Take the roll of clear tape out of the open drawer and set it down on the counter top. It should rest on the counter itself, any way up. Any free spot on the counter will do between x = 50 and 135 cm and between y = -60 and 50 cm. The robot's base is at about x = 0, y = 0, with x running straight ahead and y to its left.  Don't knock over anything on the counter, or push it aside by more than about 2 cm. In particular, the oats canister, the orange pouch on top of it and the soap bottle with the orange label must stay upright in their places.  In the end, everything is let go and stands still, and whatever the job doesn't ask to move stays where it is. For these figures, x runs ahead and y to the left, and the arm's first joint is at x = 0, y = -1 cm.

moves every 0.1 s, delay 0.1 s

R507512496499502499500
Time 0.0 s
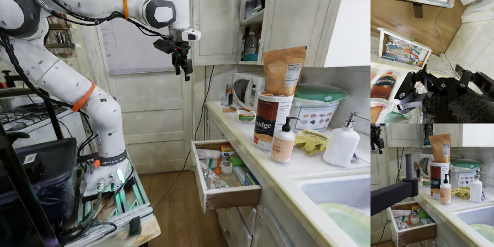C522 R496524452504595530450475583084e387469379

R515525491498504499500
R515525491498504499500
R520531487497505498500
R523533485497506497500
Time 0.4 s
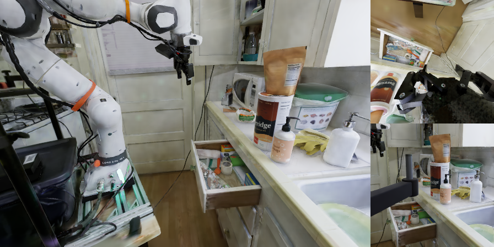C522 R499530451504595530452476584084e388469380

R526538482497506497500
R521531485497505497500
R521532484497505497500
R523533484497505497500
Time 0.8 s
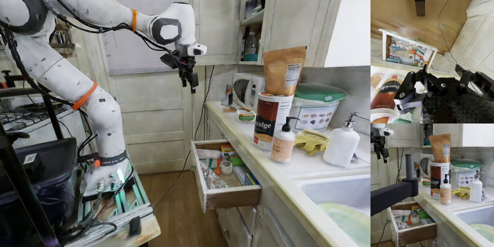C522 R504540448507596527457478587084e390467382

R525537482496506496500
R521531485497505497500
R522532485497505497500
R523534484497506497500
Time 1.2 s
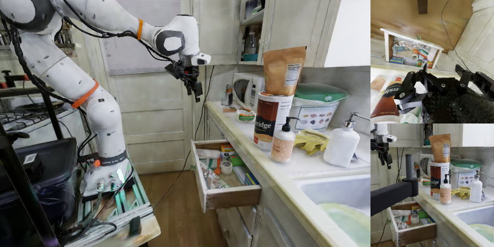C522 R510550444510596524461481590084e394466385

R525538482496506497500
R521531485496505498500
R521533485496505498500
R523534485496506497500
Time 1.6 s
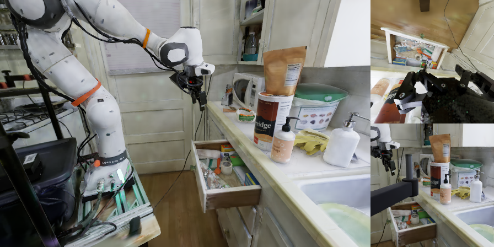C522 R515560441513597521465484592084e399463389

R525538484496507497500
R521532486497506497500
R521533486496506498500
R523535485496506497500
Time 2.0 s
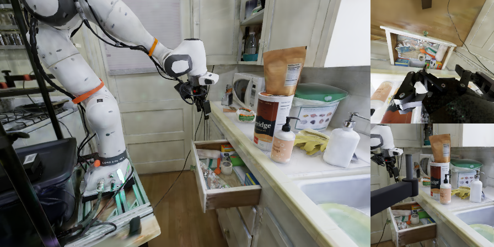C522 R521570438516597518470487594084e407462393

R525539484496507497500
R520532486497506498500
R520534486496506498500
R522535487496506497500
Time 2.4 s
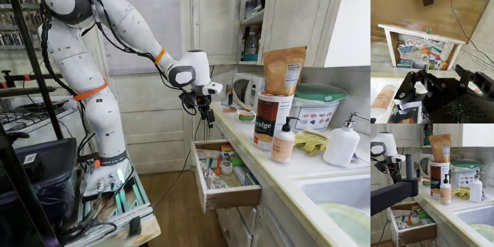C522 R526581435518597515475490596084e416461397

R525539486496507497500
R520533488497506498500
R521535488497506498500
R523536488497506497500
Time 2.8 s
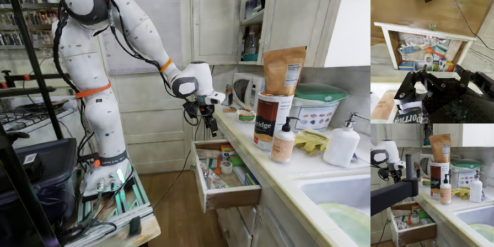C522 R531592432521597511480493598084e426461402

R527539488496507497500
R524532490497506498500
R525534491497506498500
R526536492497506498500
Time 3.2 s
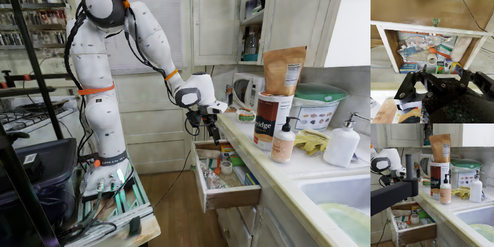C522 R535602429523597507485496599084e437463406

R527539492497507497500
R524534492497506498500
R522532494497504498500
R520527496498502498500
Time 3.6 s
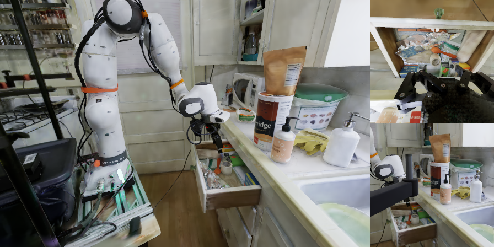C522 R539613427524597504491499600084e449468411

R518523498
R516520498
R514516499
R513513499
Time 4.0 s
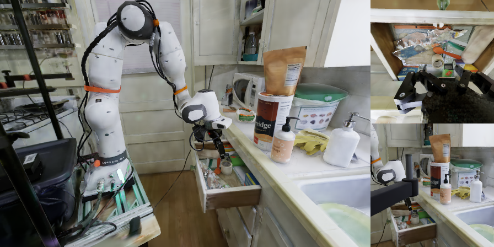C522 R542620426525597502491501600084e456472414

R512511500
R512509500
R511509500
R511509500
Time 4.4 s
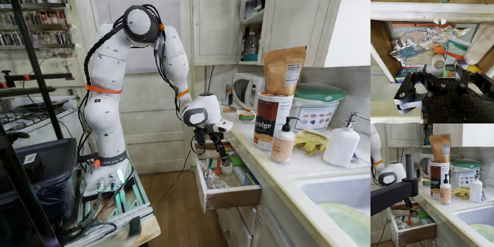C522 R544624426525597501492501600084e460474415

R510506500
R509504500
R508501500
R507499500
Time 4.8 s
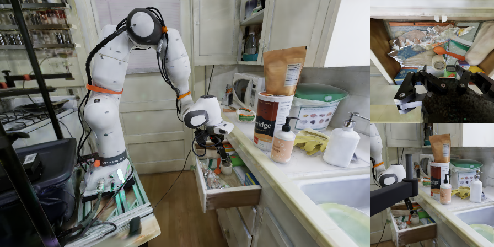C522 R545626426525597501492501600084e462476415

R507499500
R506499500
R505499500
R504500499
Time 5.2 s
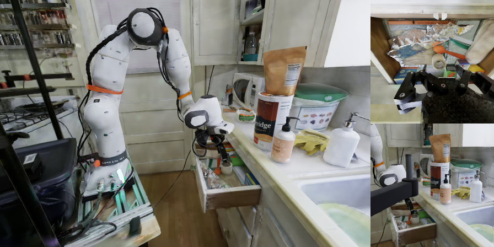C522 R546626426526597502493500600084e462476415

R502500500
hold
hold
hold
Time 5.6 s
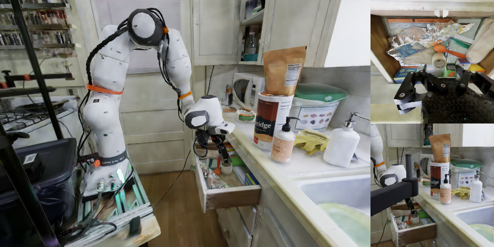C522 R546626426526597502492500600084e463476415

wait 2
R504512501
R508522502
R511529502
R511528501
R510526500
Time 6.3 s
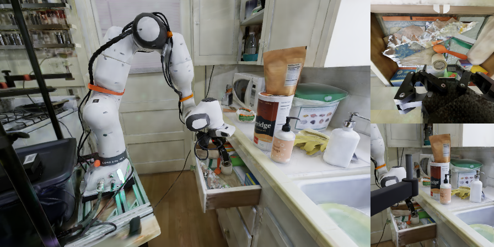C522 R548630427526597502492500600084e467479416

R509522501
R508517501
R507514501
R506511501
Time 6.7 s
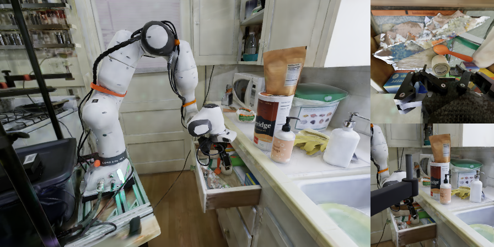C522 R550637427526597502492500600084e472484417

R505510500
R504510500
R504510500
R503507500
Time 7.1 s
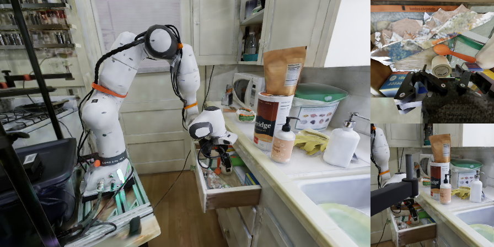C522 R551640427526597502492500600084e475487417

R503505500
R502502500
hold
hold
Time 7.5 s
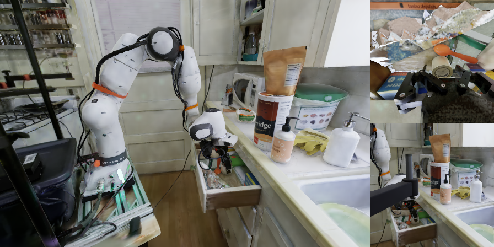C522 R551642427526597502492500600084e476488417

hold
hold
R500500500500500500460
R500500500500500500460
R500500500500500500460
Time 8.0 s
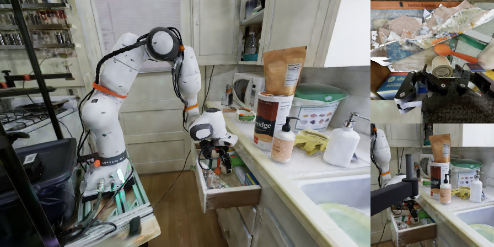C522 R551642427526597502492500600078e476488417

R500500500500500500460
R500500500500500500460
R500500500500500500460
R500500500500500500460
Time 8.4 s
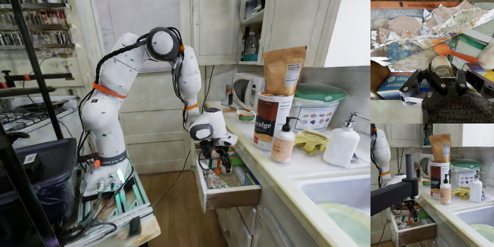C522 R551642427526597502492500600058e476488417

R498491500500500500460
R496482500
R491467502
R485454503
